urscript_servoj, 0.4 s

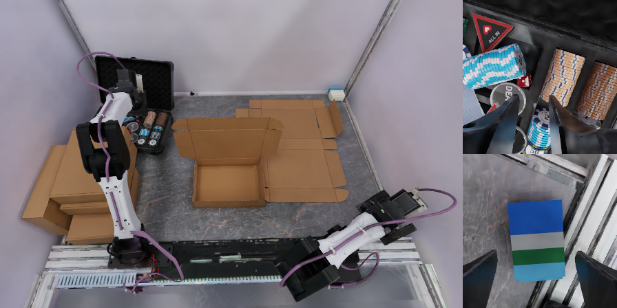R joints -63 33 21 -37 3 3, 78 -472 69, 25 -61 -75, -92 -38 0, 84. L joints 6 124 105 -33 -7 1, 536 380 106, 59 18 -79, 16 -98 -10, 30. Camera -160 26 866, 54 -2 -84, -3 -100 1
servoj([-1.0997, 0.5710, 0.3650, -0.6406, 0.0600, 0.0592]) # right
rq_move(2) # right
servoj([0.0980, 2.1674, 1.8342, -0.5714, -0.1164, 0.0216]) # left
rq_move(165) # left

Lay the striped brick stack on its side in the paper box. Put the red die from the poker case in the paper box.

servoj([-1.0986, 0.5713, 0.3650, -0.6389, 0.0579, 0.0573]) # right
servoj([0.1086, 2.1991, 1.8892, -0.5863, -0.1058, 0.0474]) # left
rq_move(164) # left
